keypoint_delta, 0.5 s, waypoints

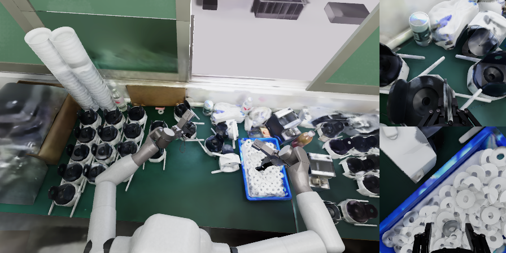R 426 1050 330, -17 97 15, 66 1 75, 56. L 30 1002 519, 52 69 50, 71 -2 -71, 12. Camera 1172, 2 88 48, 100 -2 0

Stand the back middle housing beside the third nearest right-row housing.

R362460550491496527496495509 L442514398523502440555501432
